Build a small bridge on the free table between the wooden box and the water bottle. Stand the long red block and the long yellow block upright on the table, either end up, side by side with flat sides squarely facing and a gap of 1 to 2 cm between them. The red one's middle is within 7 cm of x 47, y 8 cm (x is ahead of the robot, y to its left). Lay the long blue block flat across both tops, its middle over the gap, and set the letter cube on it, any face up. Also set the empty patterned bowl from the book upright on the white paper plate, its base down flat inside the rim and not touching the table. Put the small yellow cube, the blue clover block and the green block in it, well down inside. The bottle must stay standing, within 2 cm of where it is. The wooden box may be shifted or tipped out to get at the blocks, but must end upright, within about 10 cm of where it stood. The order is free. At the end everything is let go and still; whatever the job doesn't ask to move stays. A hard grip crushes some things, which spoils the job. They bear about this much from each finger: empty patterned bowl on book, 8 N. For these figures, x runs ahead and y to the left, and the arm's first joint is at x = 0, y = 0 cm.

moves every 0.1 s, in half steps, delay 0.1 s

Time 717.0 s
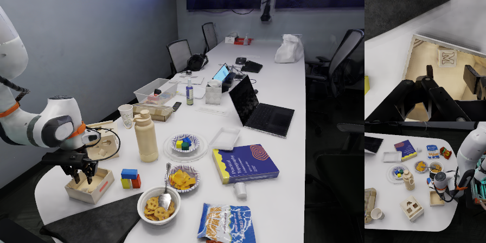C532 R398651385496599489400496505046e399486339

R492536503
R492522503
R491512505
R491506505
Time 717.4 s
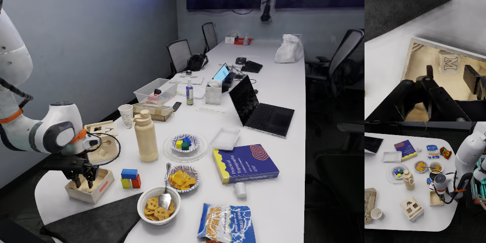C532 R398655384496599488400497505046e399489343

R491506505
R492506503
R493514501
R496524500
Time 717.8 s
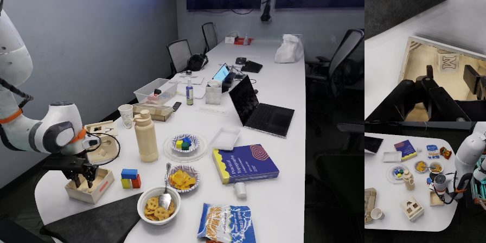C532 R397655385496599489400497506046e399490343

R499532497
R499538497
R499536497
R498534499
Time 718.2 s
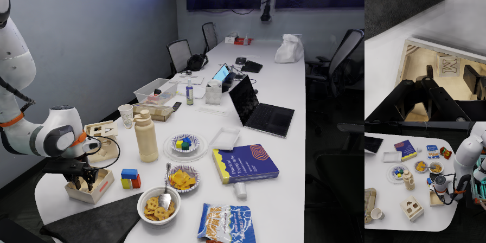C532 R396660384496599489400497507046e399492346

R499524502
R501514503
R501506503501502503460
R501502503501502503460
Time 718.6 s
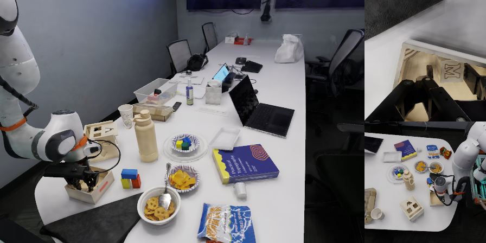C532 R396663384496599488400497507042e399495348

R502500501501500503460
R502500501500500500468
R502500501500498500471
R500500500500498500471
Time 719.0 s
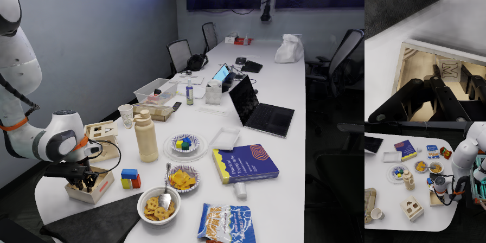C532 R396663384495599489400496508029e400494348

R502486496500498500471
R503472493
R504442495
R504412495
R505396494
R504388486
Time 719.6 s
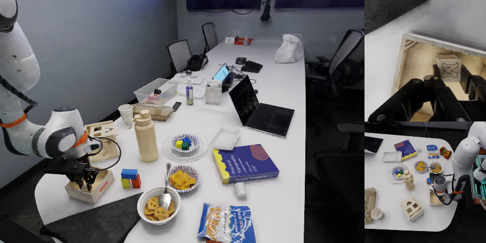C532 R396659387495599491400495509029e400492346

R502404481
R500422476495496497490
R500448471495496497490
R501468470495498497490
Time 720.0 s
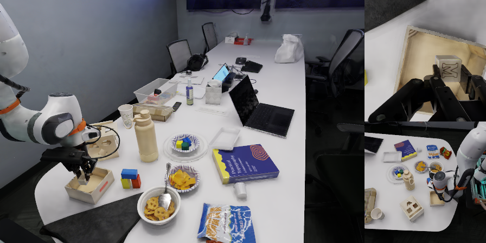C532 R397647388494599491400495508029e401484338

R502480472495500497490
R502484472493500497490
R502484477495500497490
R501484478495500497490
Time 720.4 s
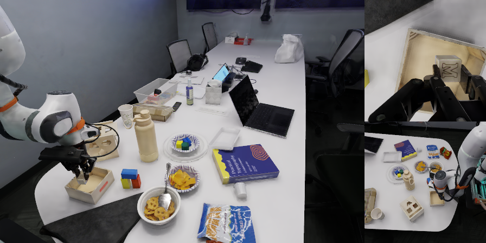C532 R397646387494599491400495508029e400482336

R499484482
R499486488
R499490493
R499496497
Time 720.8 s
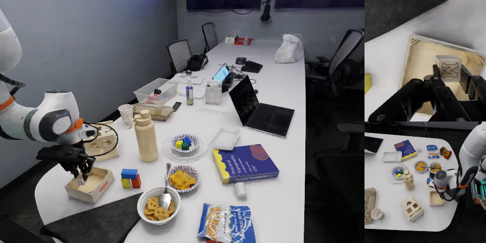C532 R397644385495599489400496508029e400481334

hold
R502504501
R501504503
R501504503
R501504503
R501504503
R501504503
R501504503
R501504503
R515500507
R526496510
R555484519501496503490
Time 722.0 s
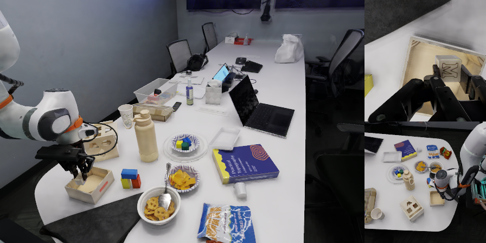C532 R398643384495599489400496508029e401480333

R578474527500494504490
R612458539500492509490
R635446547499492511490
R646438550501492512490
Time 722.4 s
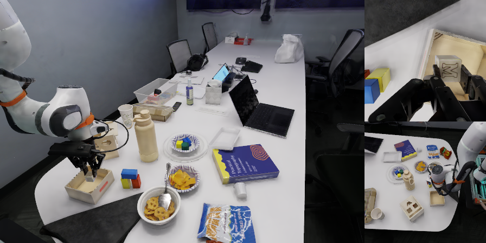C532 R412640388494599488400495507029e406480332

R646436552501490512490
R628442546504490511490
R610448542502490510490
R583476534502490510490
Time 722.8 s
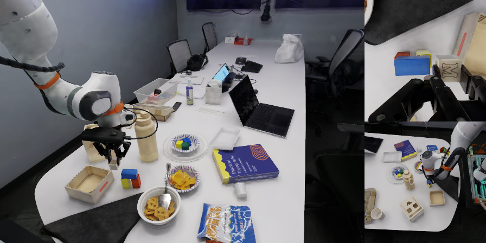C532 R434632395490599489401490506029e414479330

R564500529501490507490
R536520523502492505490
R517536517500494504490
R504532515500494504490
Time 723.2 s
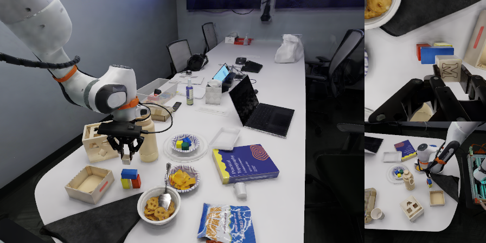C532 R442631396489599489401489504029e418480331

R500524515502494505490
R499512517503496503490
R498506519505496504490
R498504519505498504490
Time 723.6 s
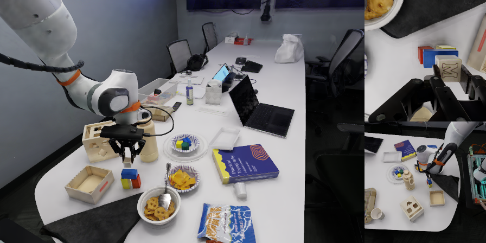C532 R442634396489599487401489503029e418481333

R497504516505498504490
R498504514
R498504508
R500504504
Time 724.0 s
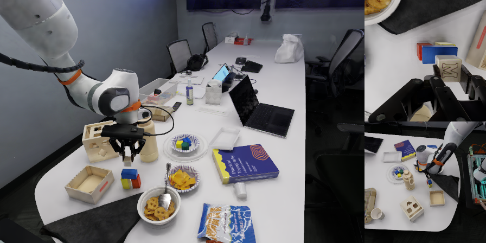C532 R442634398487599488401488502029e418482333

hold
hold
hold
hold
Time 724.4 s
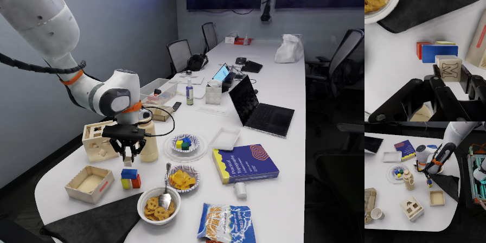C532 R442634398487598489401487502029e419482334

hold
R500512496
R499526488501502498490
R499536484
R498542481
R497536483
R498530486
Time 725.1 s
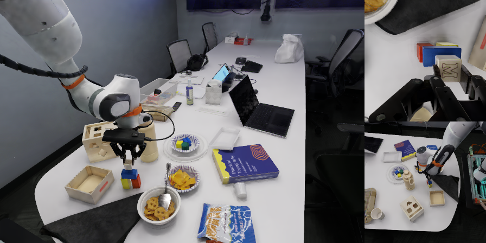C532 R442639398487599489401487502029e419484336

R499516488
R500508491
R499500493
R499498493
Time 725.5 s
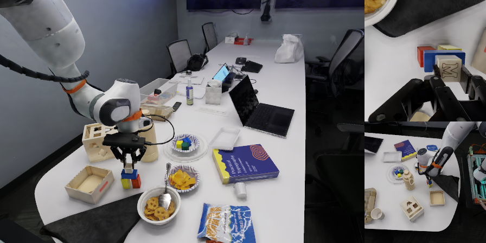C532 R442642397487598489401487502029e420486338

R499498493
R499498493
R499498493500502500529
R499498493500502500529
R498498495500500500529
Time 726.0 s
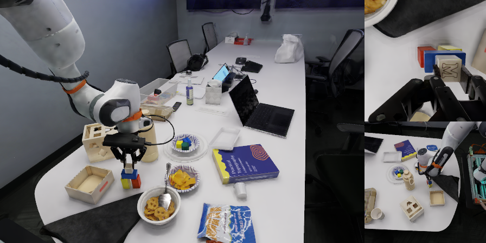C532 R442642396487599489401487503037e420486338

R497496497500500500521
R498496499500500500512
R498496499
R500496500
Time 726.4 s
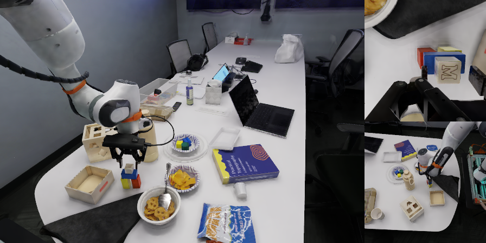C532 R441642396487599489401487503059e420486338

R500496500
hold
hold
hold
hold
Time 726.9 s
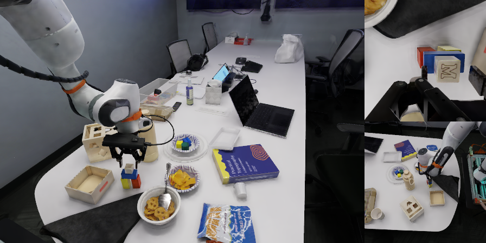C532 R441642396487599489401487503059e420485337

hold
R499484493
R497470488
R497440488
R497416488
R493394472
R489382457
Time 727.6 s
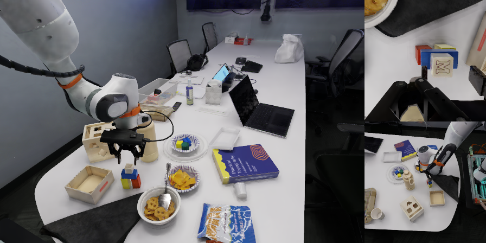C532 R441633396486599491401486502059e419480330

R485388447
R481400441
R482424448
R485444456
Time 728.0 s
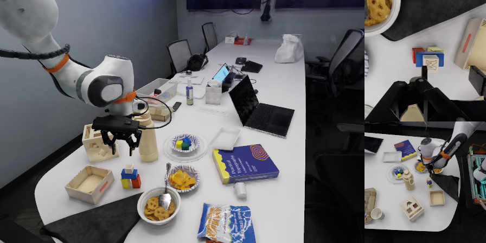C532 R439618390486599491401486502059e416472318

R490468469495502497500
R494484480495502497500
R497494488495502497500
R500498491493502497500
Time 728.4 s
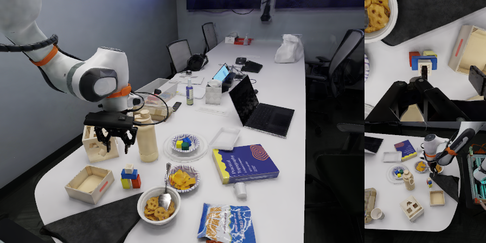C532 R438614387486599492401486502059e415470312

R501498494493502497500
R502498496493502497500
hold
hold
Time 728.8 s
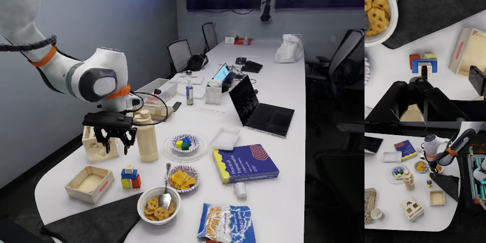C532 R438615386487599490401487503059e415469311

R503496503
R504496506
R503498503
hold
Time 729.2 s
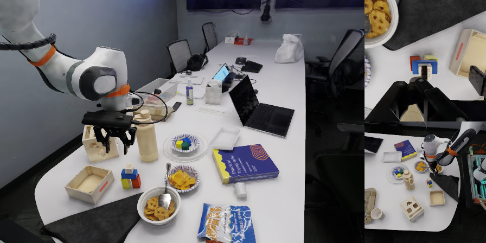C532 R438614386487599489401487503059e415469312

hold
hold
hold
hold
